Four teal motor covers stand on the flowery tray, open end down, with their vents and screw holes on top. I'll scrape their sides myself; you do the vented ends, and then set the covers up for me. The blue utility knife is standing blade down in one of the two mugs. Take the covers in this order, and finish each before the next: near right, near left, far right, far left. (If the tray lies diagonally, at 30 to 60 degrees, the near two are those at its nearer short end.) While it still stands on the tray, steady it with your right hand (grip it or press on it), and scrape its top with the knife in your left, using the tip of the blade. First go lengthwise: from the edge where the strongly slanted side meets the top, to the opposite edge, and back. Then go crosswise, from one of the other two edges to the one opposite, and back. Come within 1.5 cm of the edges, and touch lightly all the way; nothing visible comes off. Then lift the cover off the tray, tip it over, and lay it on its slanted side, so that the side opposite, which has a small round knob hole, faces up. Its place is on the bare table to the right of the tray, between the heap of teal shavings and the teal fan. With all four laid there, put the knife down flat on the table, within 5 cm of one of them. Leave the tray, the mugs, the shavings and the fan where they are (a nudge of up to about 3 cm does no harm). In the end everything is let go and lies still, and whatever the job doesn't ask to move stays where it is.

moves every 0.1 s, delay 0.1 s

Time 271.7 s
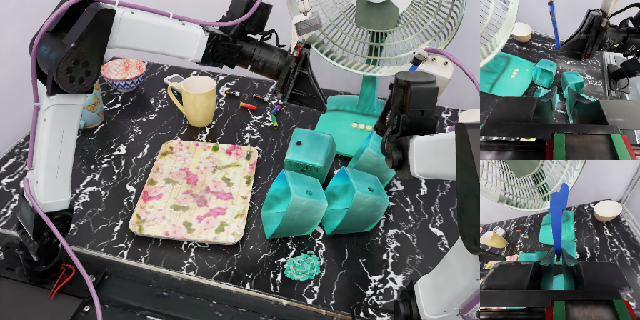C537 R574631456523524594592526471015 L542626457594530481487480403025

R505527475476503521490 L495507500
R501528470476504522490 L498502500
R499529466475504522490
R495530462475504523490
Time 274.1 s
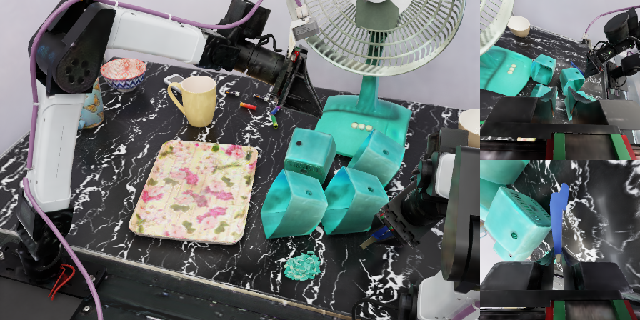C537 R562668416482583553561552440015 L541628457593531481488478403025

R496520492495500503490
R496520492495500503490
R496518492495500503490
R496515492495500503490
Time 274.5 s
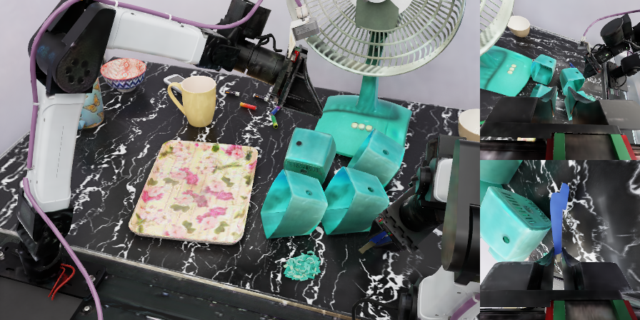C537 R562671416482583553561552440015 L541628457593531481488478403025

R496512492495500503490
R496511491495500503490
R495511490495500503490
R495511489494500503490
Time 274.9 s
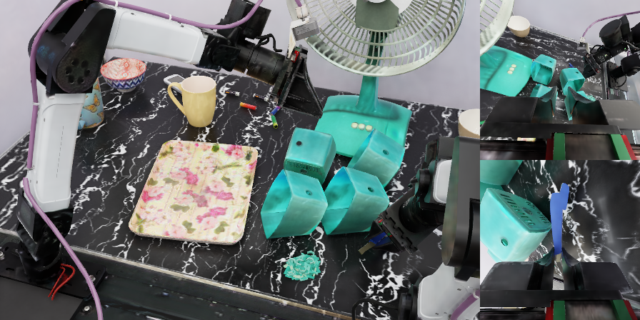C537 R562671416482582554561552440015 L541628457593531481488478403025

R496510490495500503490
R497506493496500502490
R498503495
R499501497
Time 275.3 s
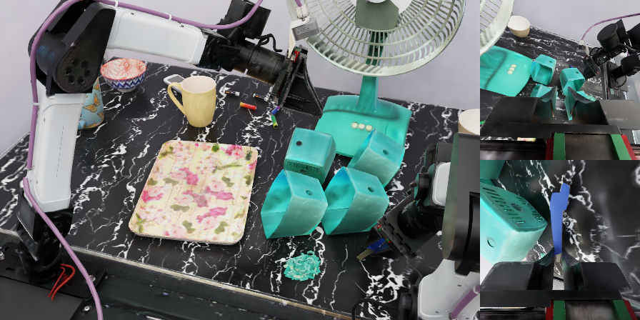C537 R561673414480584551560551439015 L541628457593531481488478403025

R499501497
R499501497
R499501498
hold
hold
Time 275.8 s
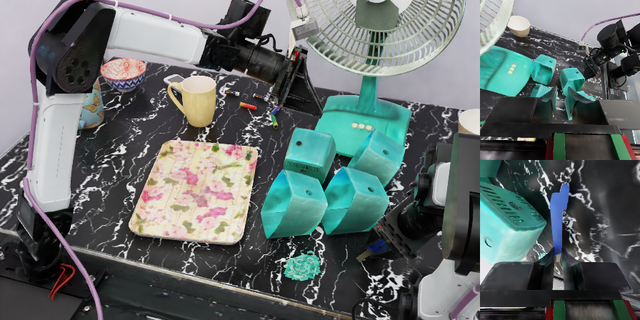C537 R561673414480584550560551438015 L541628457593531481488478403025

hold
R500500500500500500517
R501500501500500500517
R501500501500500500517
